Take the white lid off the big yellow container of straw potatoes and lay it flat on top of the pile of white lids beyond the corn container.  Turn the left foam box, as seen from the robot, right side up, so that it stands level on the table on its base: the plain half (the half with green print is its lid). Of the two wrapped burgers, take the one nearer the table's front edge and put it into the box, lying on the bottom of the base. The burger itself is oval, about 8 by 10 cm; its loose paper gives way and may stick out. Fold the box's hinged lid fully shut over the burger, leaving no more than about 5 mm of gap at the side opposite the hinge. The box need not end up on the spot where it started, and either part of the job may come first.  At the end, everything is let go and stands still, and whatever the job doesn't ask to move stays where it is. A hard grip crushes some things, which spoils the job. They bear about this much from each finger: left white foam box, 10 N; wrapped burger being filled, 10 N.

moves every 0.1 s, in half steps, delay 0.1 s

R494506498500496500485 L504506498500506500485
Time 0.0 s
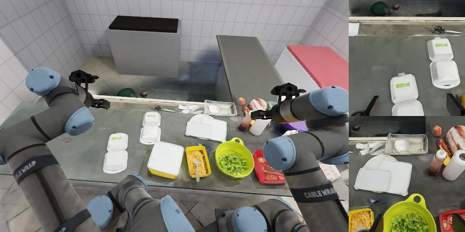C550 R601635360501586550600502494087 L417637373502587550600500497088

R486514497498490498485 L508512498498510502485
R470530493496478496485 L518526495498524502485
R453544490496468496490 L528538491496534504490
R433564487494454494500 L539556488494552506500
R415582482492442492500 L549572484494564508500
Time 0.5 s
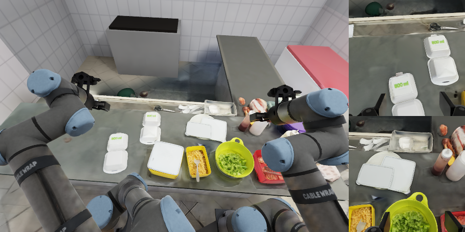C550 R598638360499587549600501501073 L419639372505587548599501489073

R395600477490430490500 L561588481492580510500
R381616474487420489500 L571602477491590512500
R371626472485412489500 L577610476491600512500
R366632470485408487500 L581616474489604513500
R364634468485404487500 L581620474489606513500
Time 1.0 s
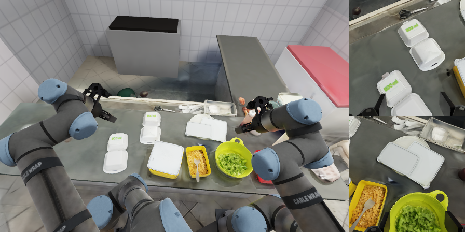C550 R583653357486590541593497537073 L428652369518590540586505450073

R362636466485404487500 L581620472489608513500
R362638466485404487500 L581620470489608515500
R362638466485404487500 L581622470489608515500
R364636466485410487500 L581622470489608515500
R366634466485414489500 L581622472489608515500
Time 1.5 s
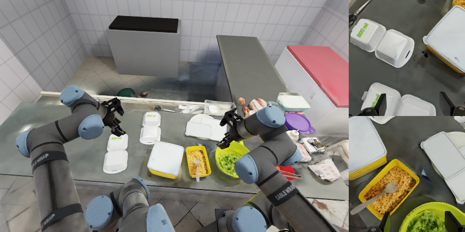C550 R562673352476594525563496577073 L440670365529594521546505411073

R370628468488426491500 L581622472489600513500
R374624470490436492500 L581622472490592510500
R381616472492452494500 L581622472492578508500
R385612471494464494500 L583622472492566508500
R395600475496476496500 L581618472494548506500
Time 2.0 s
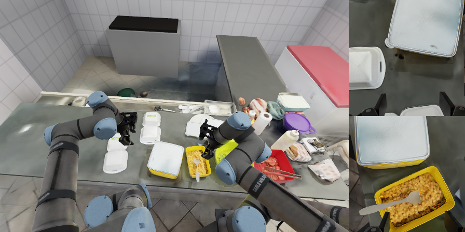C550 R543692348474596510531499595073 L452688361528596501497502400073

R403592477498486498500 L577612474496536504500
R419578480500492498500 L567598477498522502500
R431568483 L559586479500512502500
R447552486 L547568484500506502500
R459540490 L537552488
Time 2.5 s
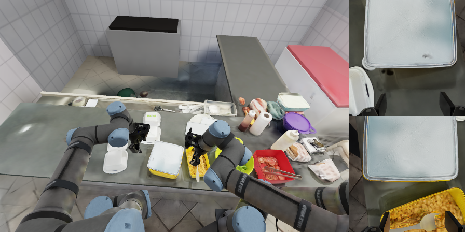C550 R529705345475597507523499597073 L463704357525597494479500402073

R474526493 L524536491
R484516497 L514522495
R492510498 L508512498
R496506498 L504506498
R498504498
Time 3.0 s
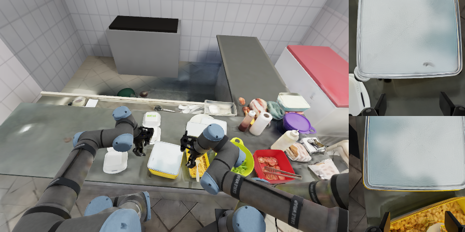C550 R525709344475597507522499597073 L466709356525597494478500402073

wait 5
R498506502 L500506502
R496512502 L502512502
R490526504 L502528502
R486538507 L504540504
R482552509 L506554504
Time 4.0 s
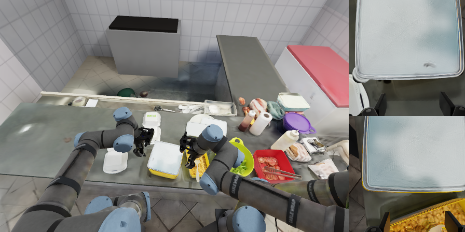C550 R524711344475597507522499597073 L467711356525597494478500402073

R478560509 L508562504
R478558509 L512558501
R480552507 L514552499
R482540507 L516538497
R482528505 L516526497
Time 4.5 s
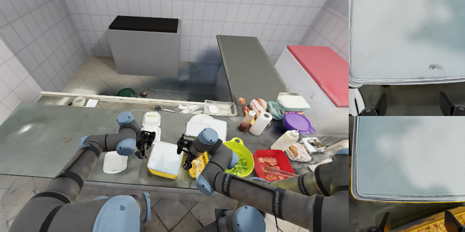C550 R521719345475597507522499597073 L468720356524597494478500402073

R482518505 L516516495
R484510505 L516508495
R486506503 L514504497
R488502503 L510502498
R490498502 L508502500
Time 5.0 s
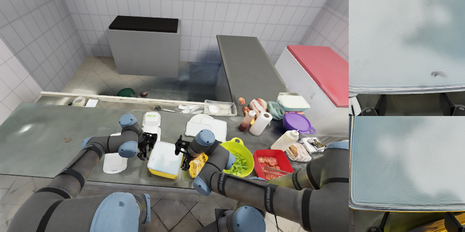C550 R519722346475597506522499597073 L470722356524597494478500402073

R494498502 L504500500
R494490502 L504496500
R494486502 L504490498
R494472502 L502478498
R494460502 L502464500
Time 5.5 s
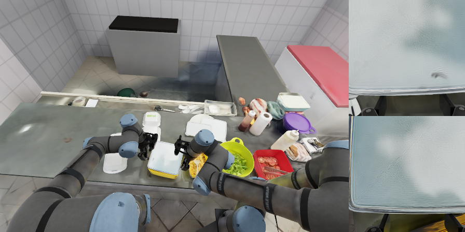C550 R518722345476597506522499597073 L471722356524597494478500402073

R494450504 L502454500
R494444504 L502448500
R494450504 L502454500
R494456502 L504460500
R494466502 L504472500
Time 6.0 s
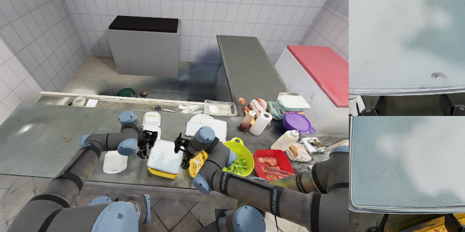C550 R518717345476597506522499597073 L470717356524597494478500402073

R494476502 L504482500
R494484502 L504488500
R494488502 L504492500
R494490502 L504494500
R494492502 L504496500
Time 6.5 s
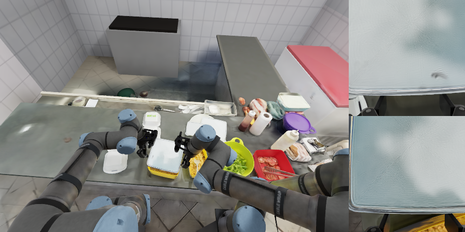C550 R518714345476597506522499597073 L470714356524597494478499402073

R494492502 L504496500
R494492502 L504498500
R505492514 L512498509
R515492523 L521498519
R540492550 L544496544500498498500
R562492573500498502500 L565496567
R589494602500496502500 L593496594500496498500
R612494625500494502500 L614496617500494498500
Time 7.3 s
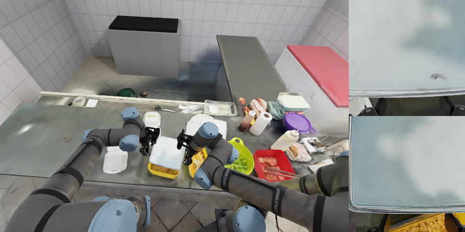C550 R522714350476597506522499598073 L475713360525597494479499402073

R627496640500492502500 L628496630500494498500
R637496650500492502500 L637498640500492500500
R641496654500492500500 L641498644500494500500
R643498655500494500500 L643500645500494500500
R641506652500494500500 L641508642500494500500
